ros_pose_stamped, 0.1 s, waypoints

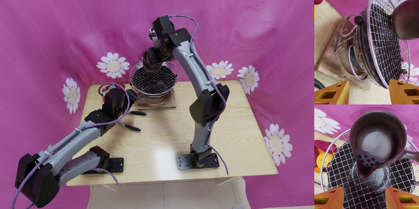R 406 -43 311, 53 26 -81, 34 -94 -8, 40. L 276 81 198, 82 -33 -47, 23 -56 80, 37. Camera -199 -13 848, 54 -4 -84, -5 -100 1
right_pose: {position: {x: 0.4063, y: -0.0431, z: 0.3112}, orientation: {x: -0.938, y: -0.155, z: -0.295, w: 0.092}}
right_gripper: {position: 0.0400}
left_pose: {position: {x: 0.2757, y: 0.0810, z: 0.1982}, orientation: {x: 0.798, y: 0.311, z: 0.377, w: 0.353}}
left_gripper: {position: 0.0366}

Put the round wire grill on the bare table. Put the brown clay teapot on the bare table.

right_pose: {position: {x: 0.4275, y: -0.0191, z: 0.3162}, orientation: {x: -0.931, y: -0.149, z: -0.319, w: 0.097}}
right_gripper: {position: 0.0389}
left_pose: {position: {x: 0.2742, y: 0.0510, z: 0.2082}, orientation: {x: 0.689, y: 0.390, z: 0.426, w: 0.438}}
left_gripper: {position: 0.0296}
